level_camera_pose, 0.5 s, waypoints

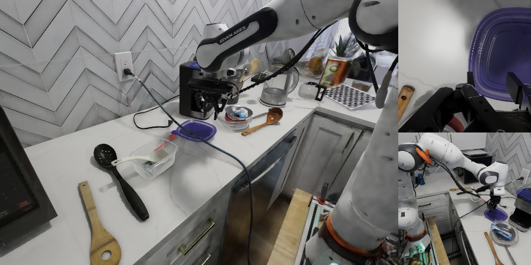R 68 385 752, 3 100 0, -92 3 39, 43. Camera 478, 3 53 85, 100 -5 0
R517596438503600500408503539043

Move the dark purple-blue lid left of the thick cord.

R518598441500600500411501545044
